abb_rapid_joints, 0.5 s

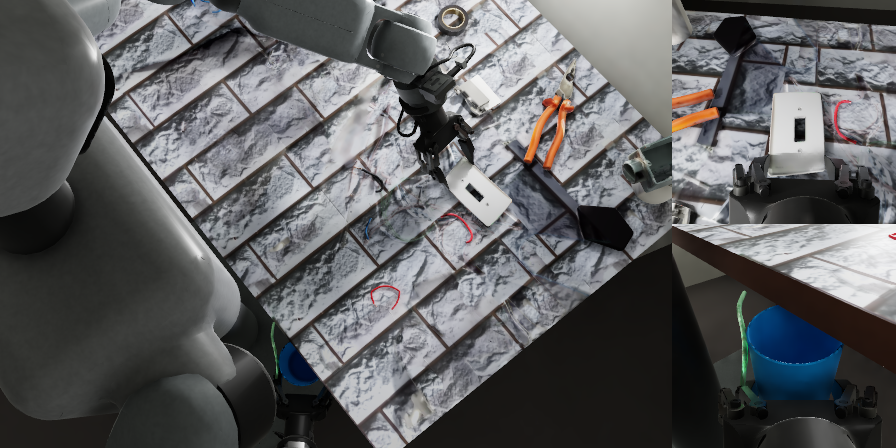R joints 64 -75 -138 85 -8 33 -40, 88 -196 -117, 54 61 -58, 75 -66 0, 79. L joints 4 -72 56 -64 -31 25 35, 507 -118 21, 7 -62 -78, -99 -11 0, 65. Camera 106 -268 1149, 15 18 -97, 78 -63 0
T_ROB_R: MoveAbsJ [63.8,-74.9,-138.2,84.6,-7.8,33.0,-40.1], vmax, fine, tool0;
T_ROB_R: g_MoveTo 78.6;
T_ROB_L: MoveAbsJ [4.3,-72.5,56.2,-63.8,-31.0,24.9,35.2], vmax, fine, tool0;
T_ROB_L: g_MoveTo 65.0;

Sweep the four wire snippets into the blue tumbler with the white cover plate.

T_ROB_R: g_MoveTo 38.1;
T_ROB_L: MoveAbsJ [7.3,-69.1,57.6,-73.5,-33.1,29.2,27.6], vmax, fine, tool0;
T_ROB_L: g_MoveTo 23.9;
